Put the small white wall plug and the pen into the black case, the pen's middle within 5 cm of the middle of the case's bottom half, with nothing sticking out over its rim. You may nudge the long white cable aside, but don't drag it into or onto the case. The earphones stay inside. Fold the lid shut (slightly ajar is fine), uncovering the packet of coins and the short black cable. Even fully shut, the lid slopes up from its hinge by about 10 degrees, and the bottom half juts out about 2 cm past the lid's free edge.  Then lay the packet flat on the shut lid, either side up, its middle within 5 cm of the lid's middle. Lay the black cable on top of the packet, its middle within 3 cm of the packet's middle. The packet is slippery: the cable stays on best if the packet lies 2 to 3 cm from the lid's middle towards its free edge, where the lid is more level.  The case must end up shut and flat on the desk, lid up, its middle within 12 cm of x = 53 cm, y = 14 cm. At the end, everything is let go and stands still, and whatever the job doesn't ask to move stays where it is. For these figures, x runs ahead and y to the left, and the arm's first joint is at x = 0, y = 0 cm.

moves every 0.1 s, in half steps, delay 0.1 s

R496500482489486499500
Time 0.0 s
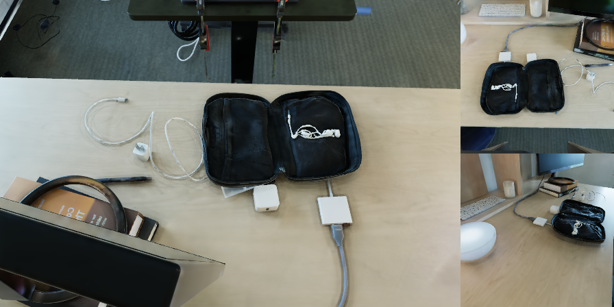C563 R509568380499568427400504504073

R490500463481470497500
R463518447472458497500
R440546442471450496500
R417586443475446496493
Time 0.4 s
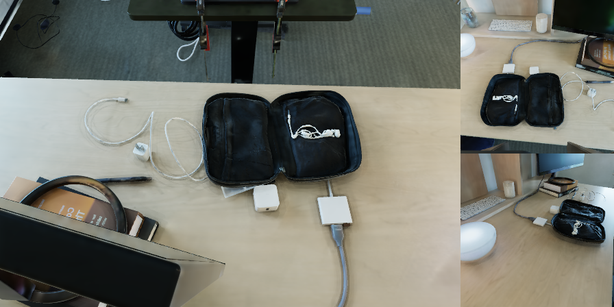C563 R504566374507559419400505495073

R408608438480442494493
R405622439481440492493
R408624443479438489500
R412618447476440485493
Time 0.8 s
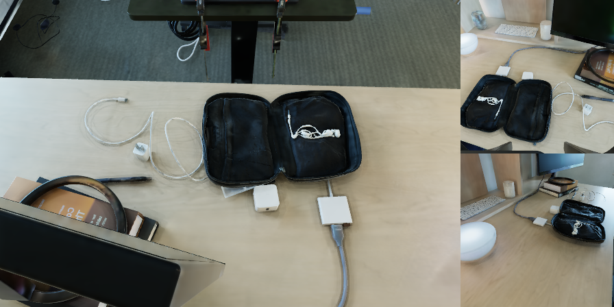C563 R484580365523551418403507477063

R411602446473440483500
R406582442468444483494
R408578447469448482500
R420588454478458482500
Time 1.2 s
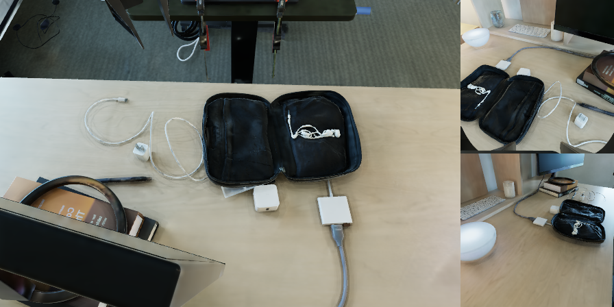C563 R463597354545541421412509454055

R434600458483464480500
R455612452490476484495
R466618444493484487495
R497622453501492485500
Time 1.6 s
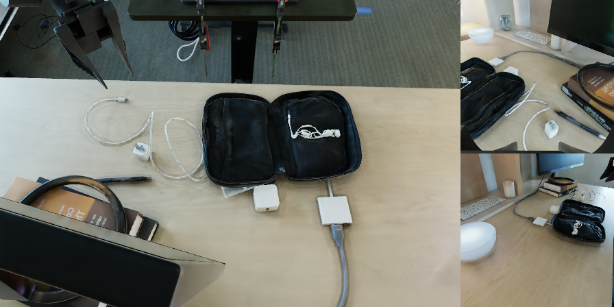C563 R446609341557531424420502441049

R512624456507494483500
R528612460509496482500
R534598452507494486500
R537576460506494488500
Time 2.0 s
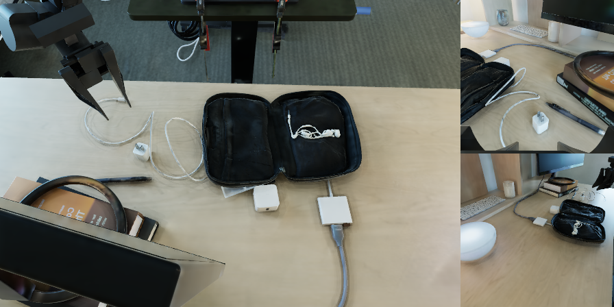C563 R444624334559529425421504439048

R529562470506496489500
R520550488506498489500
R513546500507500490500
R512546506508500489500
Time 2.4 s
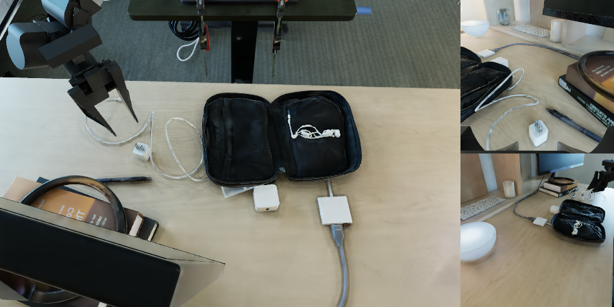C563 R447627328561528426422503437048

R514548507508500489500
R514548507508500489500
R515550510510500489500
R517548511510498489500
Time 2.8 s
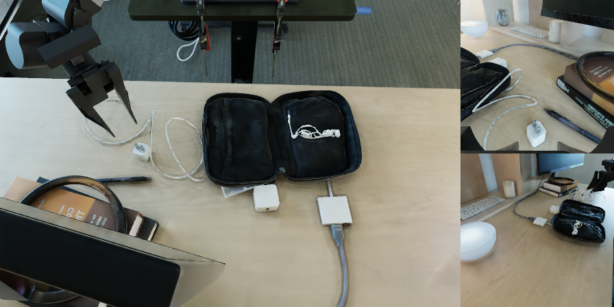C563 R447627328560528425422503438048

R515538510507498490500
R512518506505498494500
R508496502
R504486500
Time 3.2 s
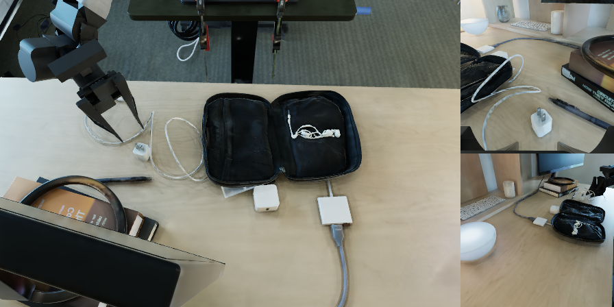C563 R448634329561528426422509438048

R504486500
R503488499
R499488497
R497488496
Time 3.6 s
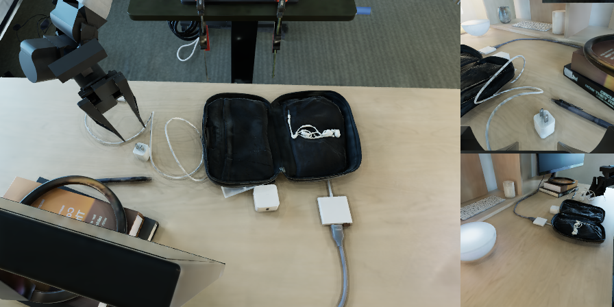C563 R449634329562528427422511438048

R496488498
R496494498
R498496499
R498496499
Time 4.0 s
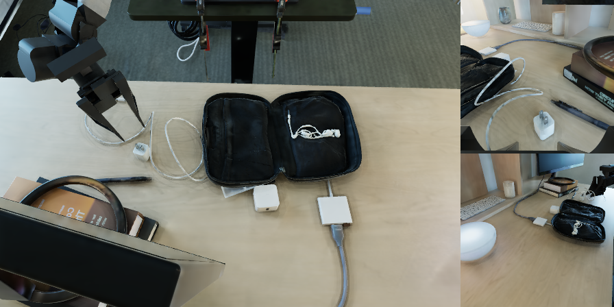C563 R449633329562528427422510438048

R498496499
R498496499
R498496499
R498496499
R498496499
R498496499
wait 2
R500504487500502500500
R503510472
R508516459
R512524447
R520546454
R524566467507504495500
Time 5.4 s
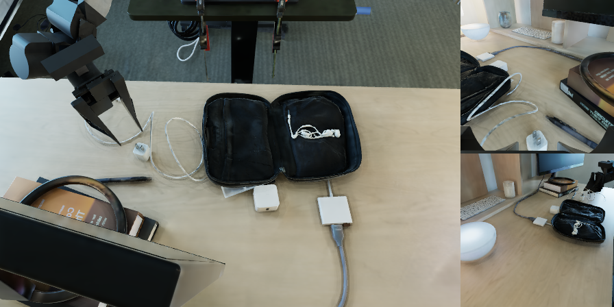C563 R450628322563526427423505436048

R522574480510506494500
R515570485509506496500
R505564494511506497500
R501566503512506495500
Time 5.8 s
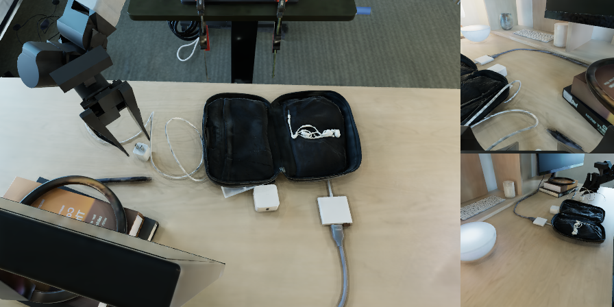C563 R454629318564525427424505435048

R499568506512506495500
R497562505511506497500
R495560504511506497500
R495558504511506497500
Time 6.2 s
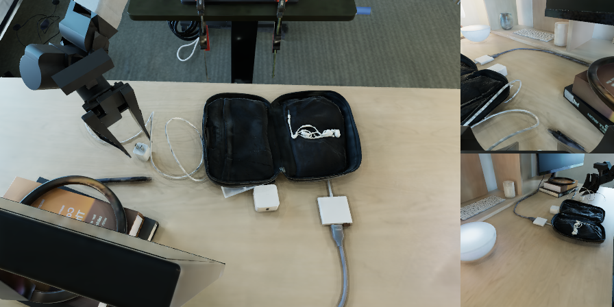C563 R455630318564525427424506435048

R495552504510506498500
R496532503505504498500
R495504497
R496490495
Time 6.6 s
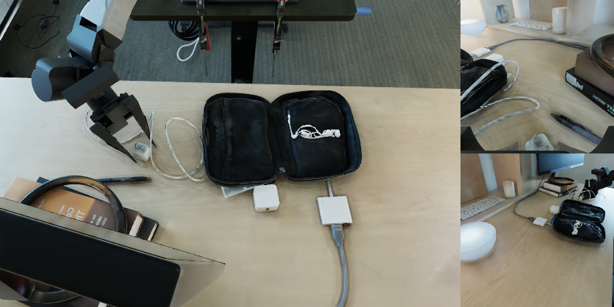C563 R455638319563528427423511437048

R497492496
R498492499
R498494499
R499494502
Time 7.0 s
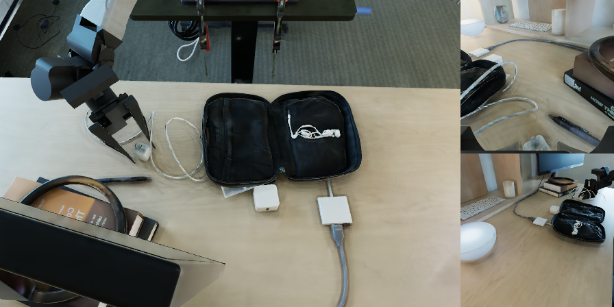C563 R455638319563527427423510438048

R499494502
R500494500
R500494500
R500494500
R500494500500500500495
R500494500500500500495
R500496500500500500495
R500496500500500500490
R502496501500500500490
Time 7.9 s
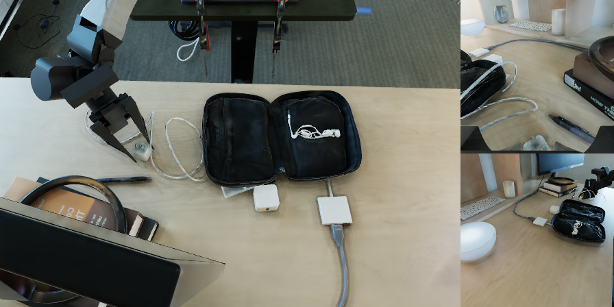C563 R455638319563527427423510438039

R500496500500500500490
R500496500500500500490
R500496500500500500495
R500496500500500500490
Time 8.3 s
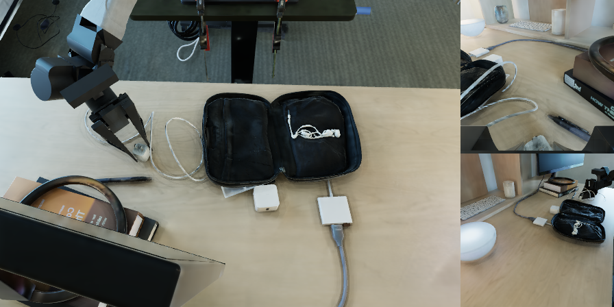C563 R455638319563527427423510438034

R500496500500500500495
R500496500500500500495
R500496500500500500495
R500496500500500500505
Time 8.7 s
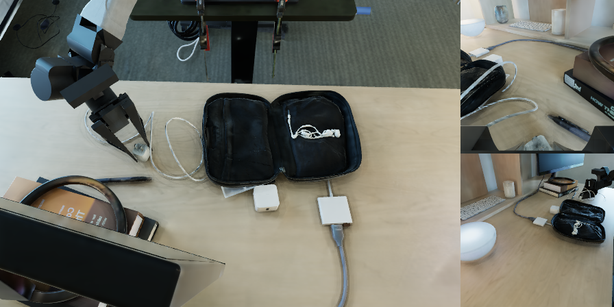C563 R455638319563527427423510438034

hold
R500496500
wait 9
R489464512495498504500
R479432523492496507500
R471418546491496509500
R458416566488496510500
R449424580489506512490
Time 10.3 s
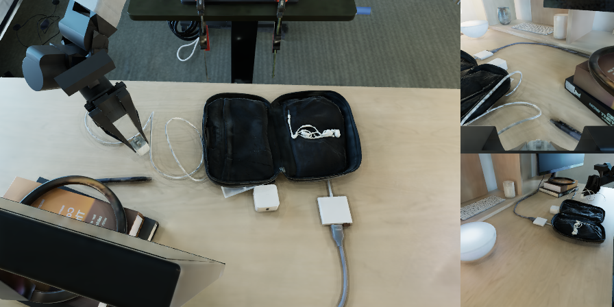C563 R453630322563528427423507437026

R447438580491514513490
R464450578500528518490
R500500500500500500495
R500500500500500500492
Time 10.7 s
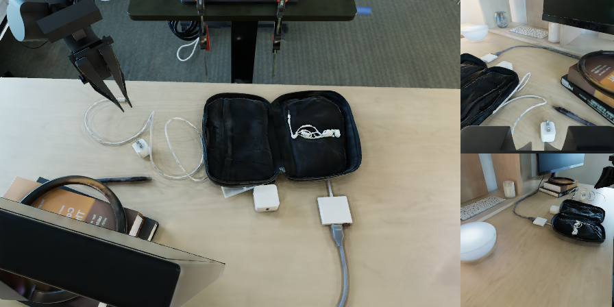C563 R448619337556531423418507443009

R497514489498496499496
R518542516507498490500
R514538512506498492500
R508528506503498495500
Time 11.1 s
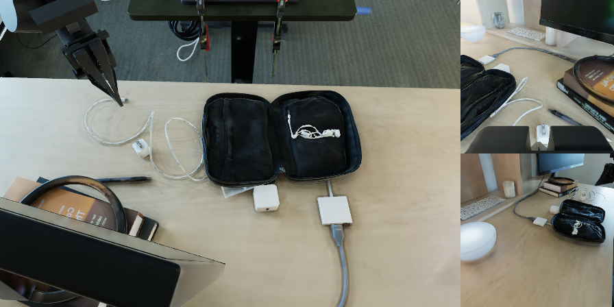C563 R447617335555531423418505443000

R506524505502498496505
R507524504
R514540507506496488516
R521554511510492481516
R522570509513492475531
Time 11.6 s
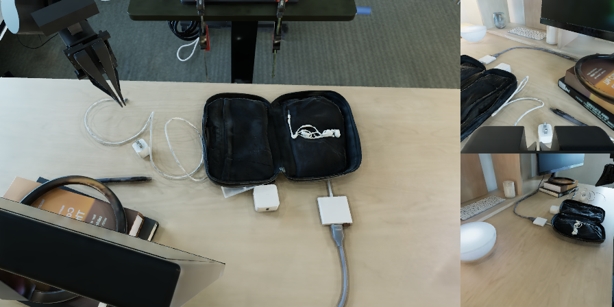C563 R447617336556530423418506443011

R521584504514492473516
R515588492511494479519
R510586481505496487507
R511570479502496492506
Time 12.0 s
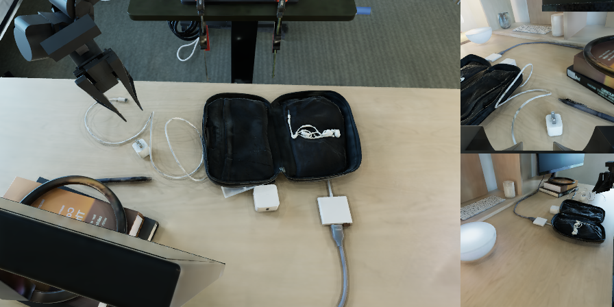C563 R449628336561529426421518441041

R515554481501496494500
R511532479
R506518480
R500512482
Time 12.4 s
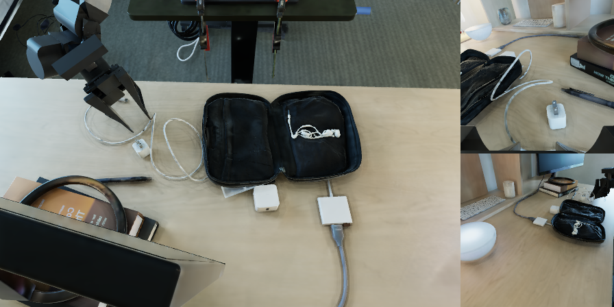C563 R451635336563529428422522441044

R498512486
R500516487
R500518487
R501516489
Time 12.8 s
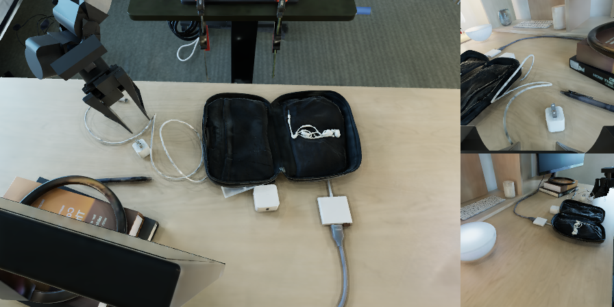C563 R451635334563528428422521441044

R503510495
R502502496
R499496497
R498496499
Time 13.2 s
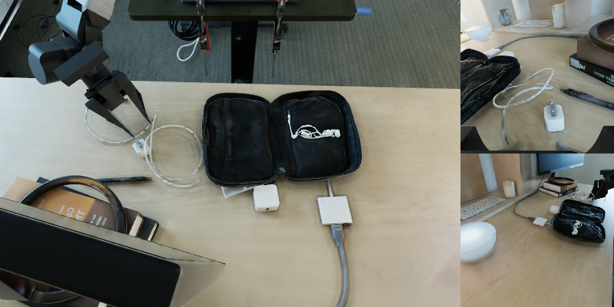C563 R451637334564528428423522440044

hold
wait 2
R492496485499502502500
R485492472
R486492454496504507500
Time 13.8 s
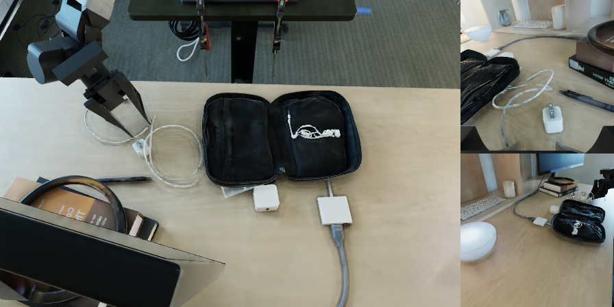C563 R451636332563527427423521440044

R494498447496504507500
R514512456
R522522457
R523528469506504501500
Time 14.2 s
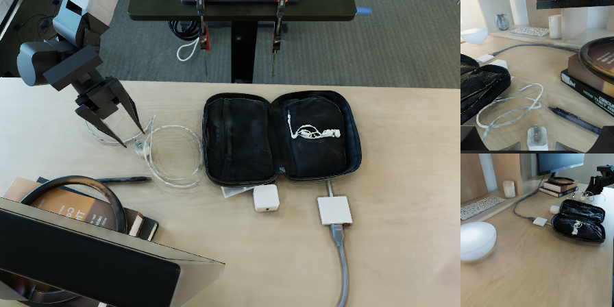C563 R451633324563525426422515439044

R518530478506504501500
R504528488508504502500
R493522496507506504500
R487518500507506504500
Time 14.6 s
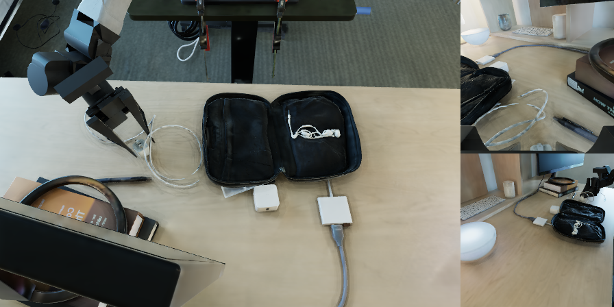C563 R455635320564524427424516437044

R491516504508506502500
R491516504508506502500
R492518507508506502500
R495516506509506500500
